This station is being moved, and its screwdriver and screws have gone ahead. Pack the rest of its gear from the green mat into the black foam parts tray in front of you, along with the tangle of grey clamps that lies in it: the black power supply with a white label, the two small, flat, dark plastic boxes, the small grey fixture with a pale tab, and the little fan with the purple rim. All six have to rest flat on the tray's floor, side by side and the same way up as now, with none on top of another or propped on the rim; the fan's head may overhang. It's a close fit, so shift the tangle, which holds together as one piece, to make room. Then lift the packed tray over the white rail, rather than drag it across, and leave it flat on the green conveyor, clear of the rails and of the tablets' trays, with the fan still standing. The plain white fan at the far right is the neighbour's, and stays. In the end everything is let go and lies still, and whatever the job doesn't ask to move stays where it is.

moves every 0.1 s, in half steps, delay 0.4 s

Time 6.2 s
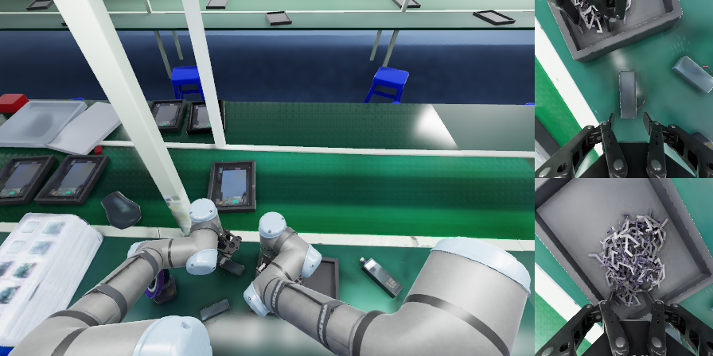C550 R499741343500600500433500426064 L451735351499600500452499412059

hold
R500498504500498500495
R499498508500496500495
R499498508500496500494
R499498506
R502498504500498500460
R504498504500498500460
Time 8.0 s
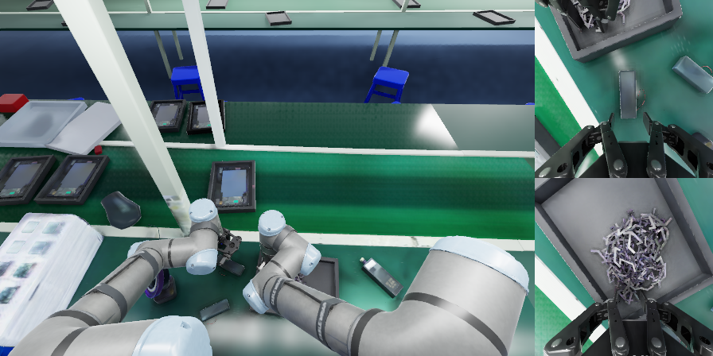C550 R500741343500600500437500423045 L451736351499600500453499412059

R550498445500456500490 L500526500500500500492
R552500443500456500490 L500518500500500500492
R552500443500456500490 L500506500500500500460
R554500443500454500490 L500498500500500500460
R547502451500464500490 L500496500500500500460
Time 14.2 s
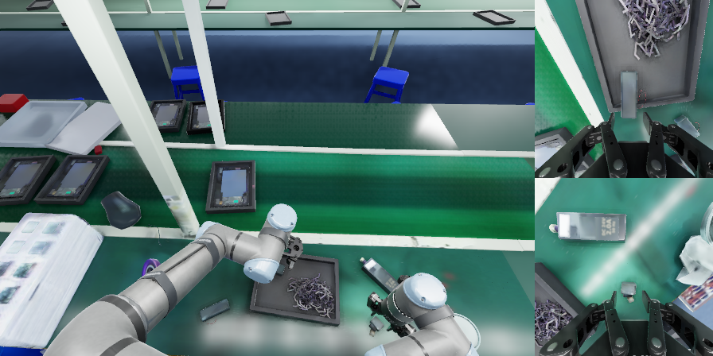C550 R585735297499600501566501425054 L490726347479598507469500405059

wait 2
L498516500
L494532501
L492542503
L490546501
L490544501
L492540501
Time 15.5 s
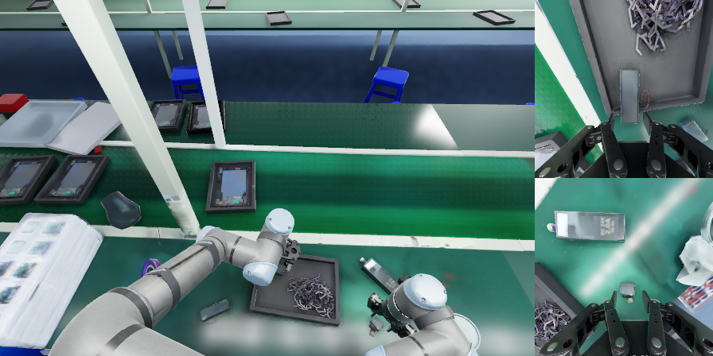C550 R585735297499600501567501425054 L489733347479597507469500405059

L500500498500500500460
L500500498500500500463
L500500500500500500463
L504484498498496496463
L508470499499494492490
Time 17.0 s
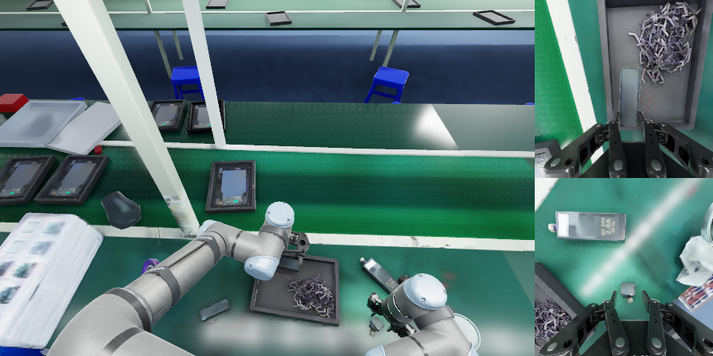C550 R585735297499600501567501425054 L506729345497600501486500401037

L590518487
L559514492
L533508495
L518504498
L510502499
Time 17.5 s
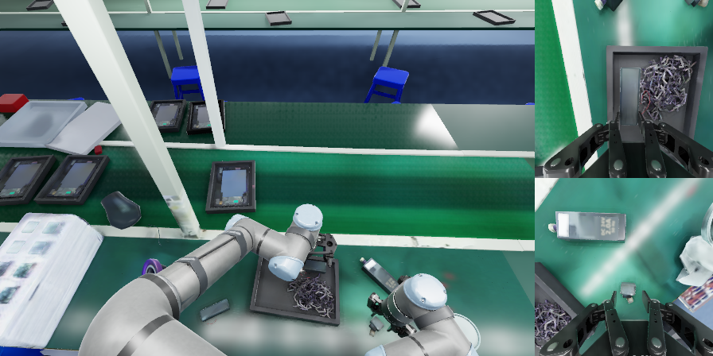C550 R585735297499600501567501425054 L527730342500600500488500401037

L506502501
hold
hold
hold
hold
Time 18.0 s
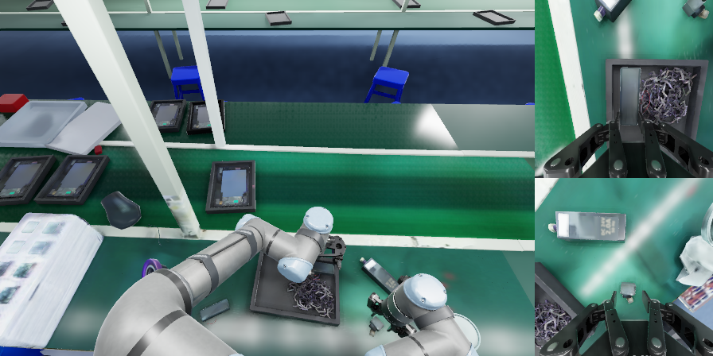C550 R585735297499600501567501425054 L531731341500600500488500401037

hold
R498512498500512500500 L498510502
R498522498500522500500 L500520502
R498532500500520500500 L500532502
R498540500500516500500 L498540500
R498542500500510500500 L502540498
R500540500 L506538499
R500536500 L506528499
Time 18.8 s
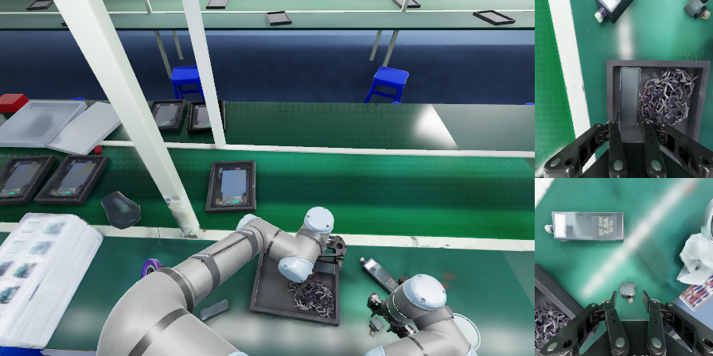C550 R585737297500600501562501421054 L531733342500600500488500401037

R500530500 L504520496
R500522500 L502512496
R500514500 L500508496
R500504502500500500460 L498504496
R500496502500500500460 L498504498
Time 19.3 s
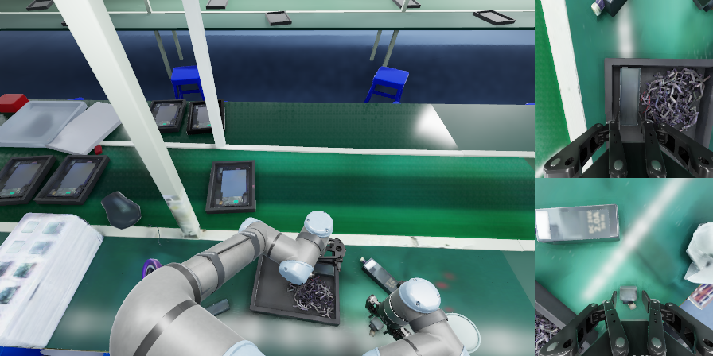C550 R585742297500600501559501420054 L532738342500600500488500401037

R500494502500500500460
R500494502
R500496502500500500461
R500496502500500500466
R500498502500500500466
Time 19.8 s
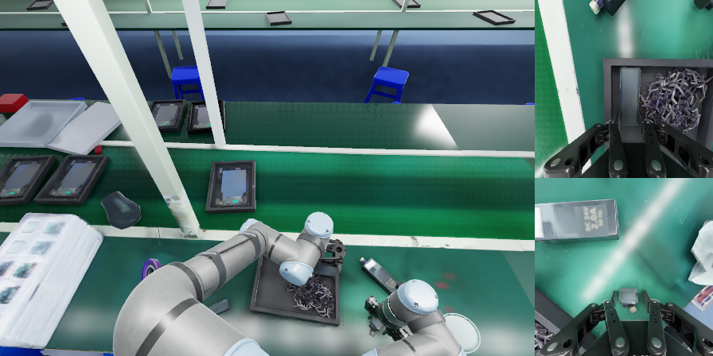C550 R585744296500600500559500420040 L532739342500600500488500401037

R500498502500500500466
hold
hold
hold
hold
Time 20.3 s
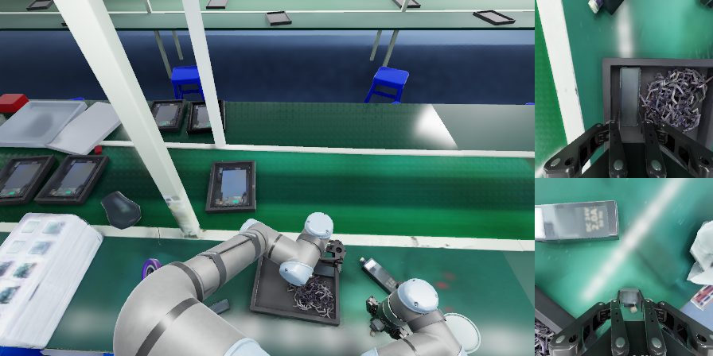C550 R585743297500600500559500420035 L532739342500600500488500401037

R500478498 L500498500500500500514
R500456500
R478430504500522500490 L500474500
R457410508500544500490 L500448500
R418422514500574500490 L492414497500498500500
R388440519500598500490 L486388495500496500491
R367462523500618500490 L436402475500488500494
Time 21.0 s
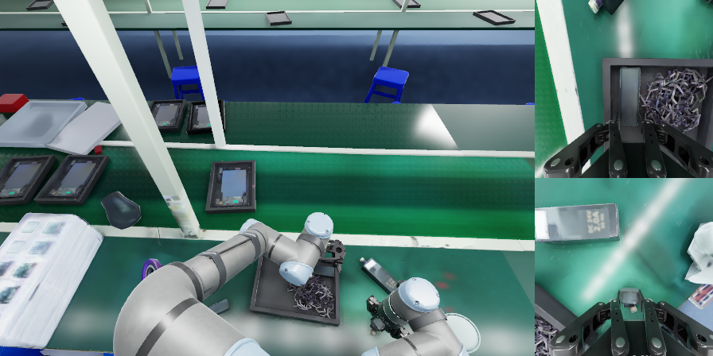C550 R584739297500600500557500418035 L532738341500600500488500401045

R355480523500630500490 L390422455500480500494
R353490525500640500490 L347454438500472500490
R349498525500648500490 L319482423500464500504
R347500527500656500490 L305500418500460500500
R343502526500662500490 L302510416500456500500
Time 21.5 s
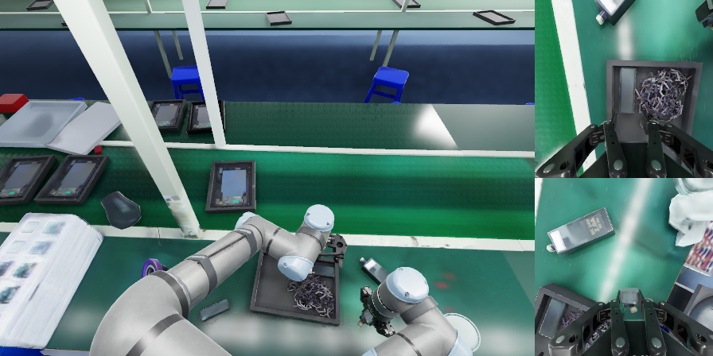C550 R571731300500600500519500402036 L528726340500600500491500400043

R338504528500666500490 L298514413500454500509
R334504529500670500490 L298518413500454500500
R326504531500672500490 L298518411500454500505
R320504530500674500490 L298520411502456500505
R312506533500670500490 L300524413502460500505
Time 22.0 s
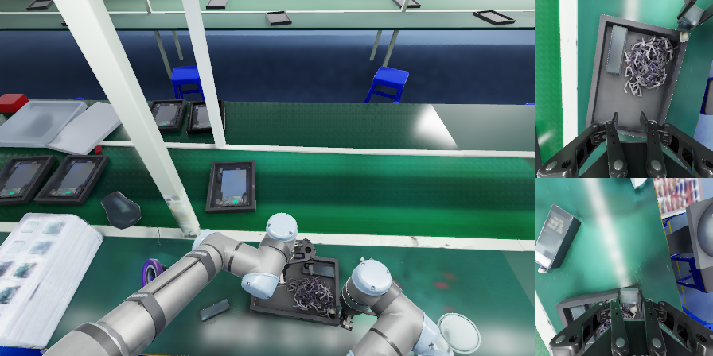C550 R552730304500600500454500411036 L500724329499600499511499401048

R304506532500666500490 L302530414502462500505
R322514530500642500490 L346548430500472500500
R343522526500620500490 L391566449500480500500
R384520518500586500490 L435556467500488500500
R427516511500554500490 L466542482500492500500
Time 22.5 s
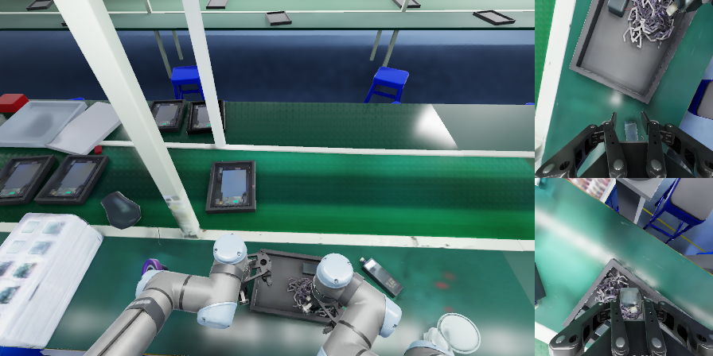C550 R531730308500600500407500464036 L469727316500600500533500406052

R459510504500528500490 L483524490
R480506502500514500490 L492512495
R490502501 L496506498
R496502500
hold
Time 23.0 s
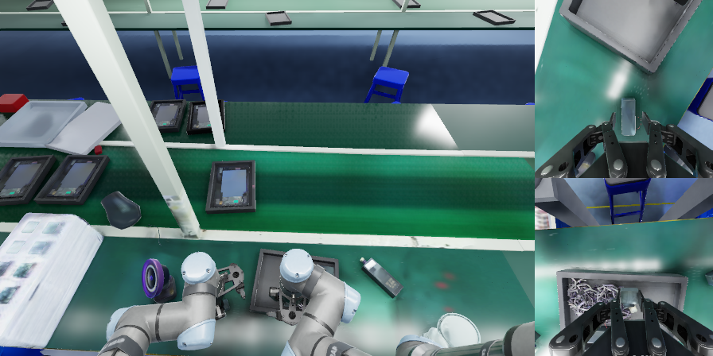C550 R513733311500600500401500513036 L455734310500600500541500409055

hold
hold
hold
hold
hold
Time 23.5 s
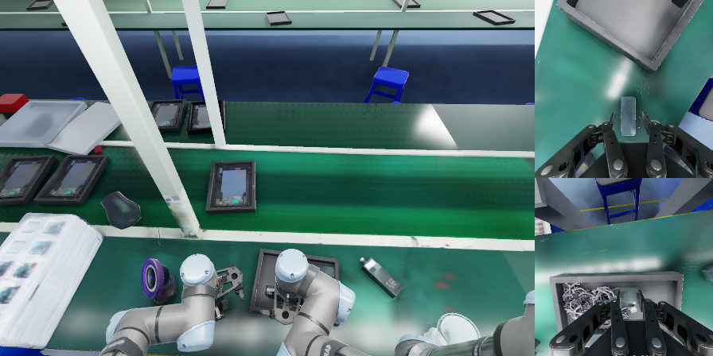C550 R511733311500600500401500517035 L455735310500600500542500409055

hold
hold
hold
hold
hold
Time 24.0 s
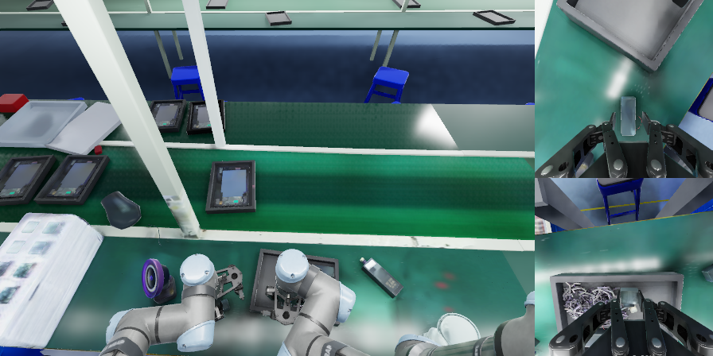C550 R511733311500600500401500515035 L455735310500600500542500409055

hold
R498508500 L500516502
R498518498 L500532502
R498526498 L500542502
R498534498 L500548500
R500534496 L500546498
R505534494 L500542498
R509528489 L500530498500500500492
R513522487 L500520498500500500492
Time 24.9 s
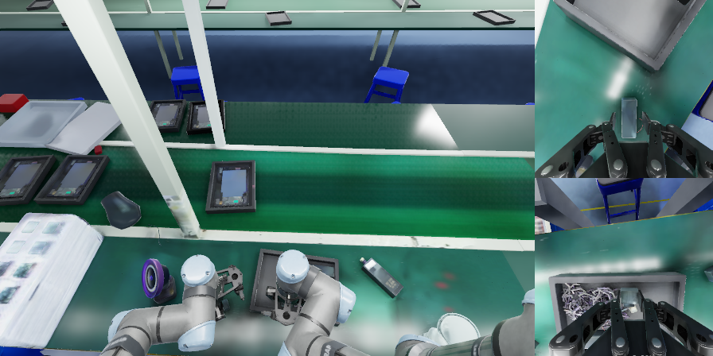C550 R512736311500600500401500516035 L455739310500600500542500409055

R511516489 L500508498500500500460
R509510491 L500500498500500500460
R505506494 L500498498500500500460
L500498498500500500460
L500498498500500500466
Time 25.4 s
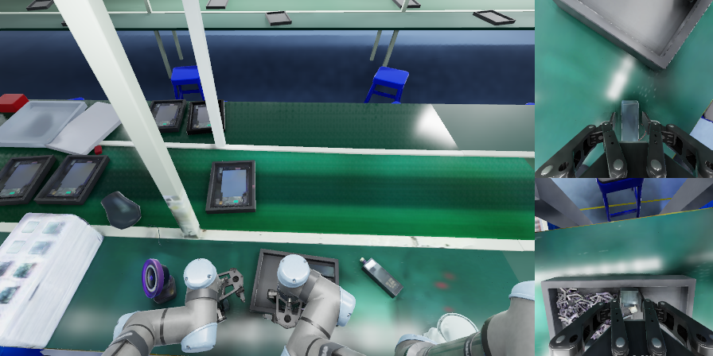C550 R513740310500600500401500516035 L455743310500600500542500409048

L500498498500500500466
L500500498500500500466
hold
hold
hold
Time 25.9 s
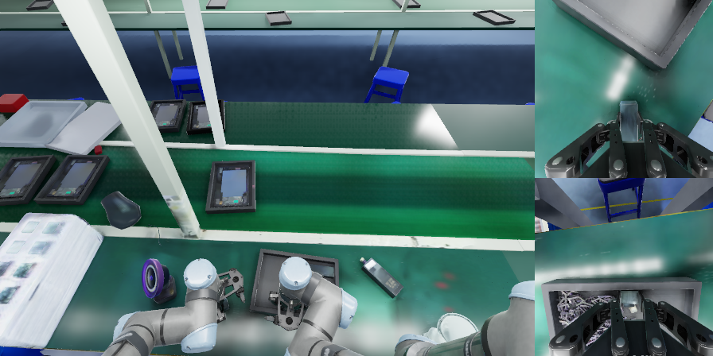C550 R514740309501600500401501516035 L455742310500600500542500409034

R500498500500500500514
hold
R500476500 L500474500
R500452500 L500448500
R502422502500498498500 L531422511500480500490
R506398503500494500491 L562404522500462500490
